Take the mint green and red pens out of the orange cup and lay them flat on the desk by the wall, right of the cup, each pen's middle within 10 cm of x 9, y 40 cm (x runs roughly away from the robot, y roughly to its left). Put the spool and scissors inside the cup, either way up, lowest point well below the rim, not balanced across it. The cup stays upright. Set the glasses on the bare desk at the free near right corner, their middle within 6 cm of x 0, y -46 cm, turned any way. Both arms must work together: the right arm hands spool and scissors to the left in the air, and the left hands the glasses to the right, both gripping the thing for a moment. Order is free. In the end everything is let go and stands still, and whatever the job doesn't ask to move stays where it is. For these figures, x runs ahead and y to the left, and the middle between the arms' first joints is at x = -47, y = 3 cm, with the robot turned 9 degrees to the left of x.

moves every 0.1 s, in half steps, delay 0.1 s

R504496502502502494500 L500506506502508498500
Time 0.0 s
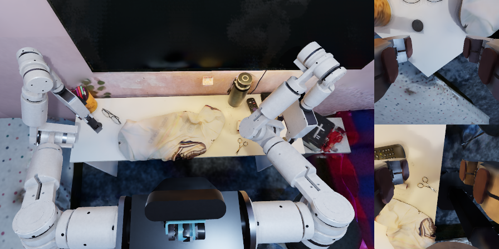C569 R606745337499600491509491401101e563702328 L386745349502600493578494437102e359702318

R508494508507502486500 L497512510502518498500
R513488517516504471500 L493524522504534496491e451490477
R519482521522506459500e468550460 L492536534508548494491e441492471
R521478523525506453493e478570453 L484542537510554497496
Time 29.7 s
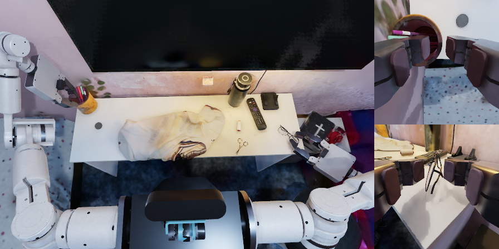C569 R643779347427520565566500575036e691683276 L358753381514599502506501400041e346690313

hold
hold
hold
hold
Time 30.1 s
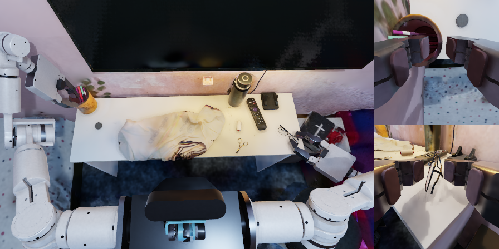C569 R643779347427520565566500575036e691683276 L358753381514599502506501400039e346690313

hold
hold
hold
hold
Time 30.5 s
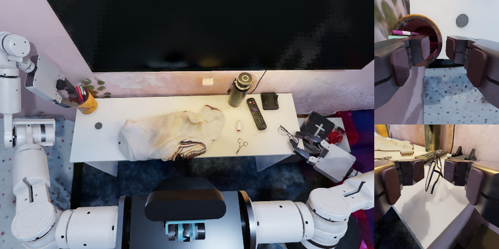C569 R643779347427520565566500575036e691683276 L358753381514599502506501400041e346690313

hold
hold
hold
hold
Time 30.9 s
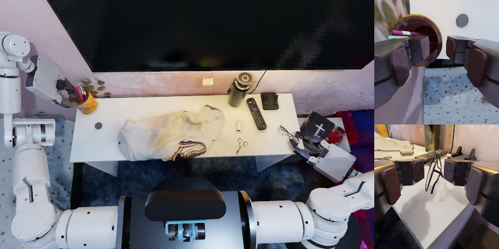C569 R643779347427520565566500575036e691683276 L358753381514599502506501400039e346690313

hold
hold
hold
hold
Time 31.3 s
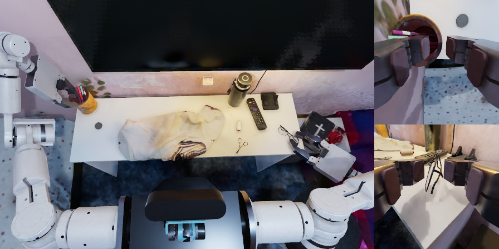C569 R643779347427520565566500575036e691683276 L358753381514599502506501400040e346690313

hold
hold
hold
hold
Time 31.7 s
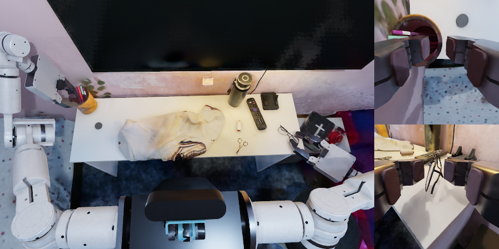C569 R643779347427520565566500575036e691683276 L358753381514599502506501400040e346690313

hold
hold
hold
hold
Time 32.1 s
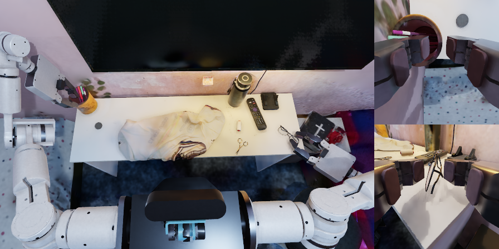C569 R643779347427520565566500575036e691683276 L358753381514599502506501400041e346690313

hold
R500508500 L500510498
R500518500 L502522496502498500500
R498522498 L504542494504498500500
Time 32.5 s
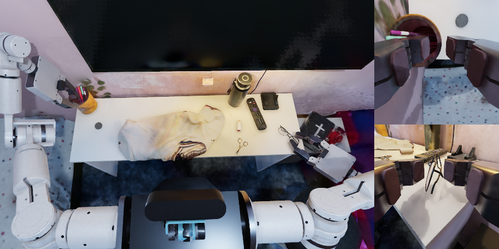C569 R643782346427521565567500575036e690685277 L358756381514599503506502400041e346694312

R498520498 L504556494504500500500
R500516500 L502546494502500500495
R500514500 L502532496
R500510498498500500518 L500516498500498500486
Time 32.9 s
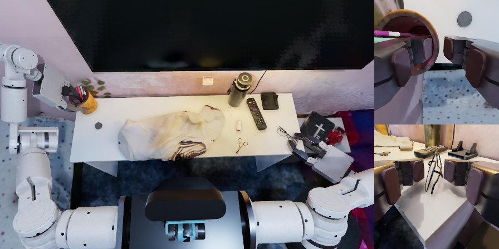C569 R643784346427520565567500575042e690688278 L359764380514599504506503400027e345701309

R498504498500500500518 L500506500500500500479
hold
hold
hold
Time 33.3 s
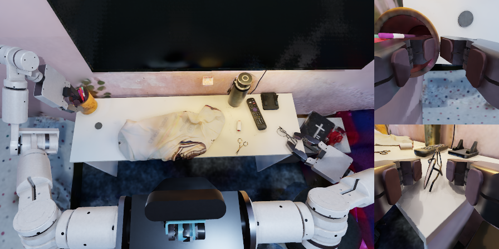C569 R643785346427521565567500575045e690689278 L359765380514599504506503400017e345702309

R500500500500500500506
hold
hold
R500500500500500500507
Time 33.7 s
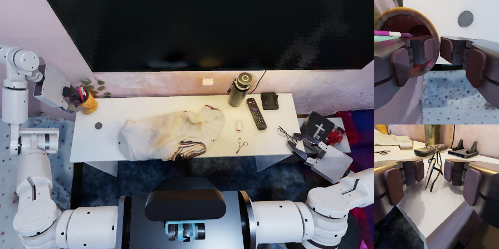C569 R643785346427521565567500575053e690689278 L359765380514599504506503400017e345702309

hold
hold
R500500500500500500507
hold
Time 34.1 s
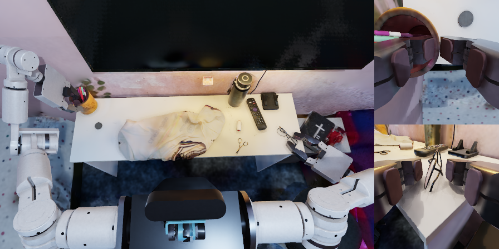C569 R643785346427521565567500575049e690689278 L359765380514599504506503400017e345702309

hold
R500500500500500500506
hold
hold
